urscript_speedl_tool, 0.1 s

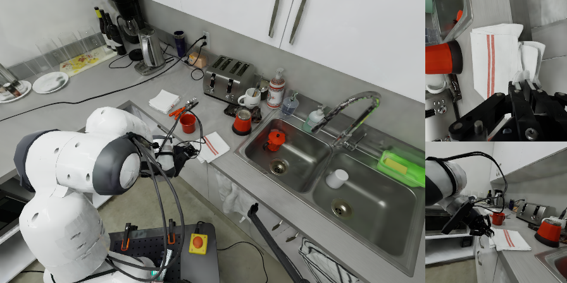R -86 848 546, 71 58 40, -48 81 -33, 10. Camera 862, 0 81 59, 100 0 0

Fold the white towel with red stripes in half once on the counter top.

speedl(in_tool([0.000, 0.000, 0.000, 0.00, 0.00, 0.00]), a=5)
rq_move(255)
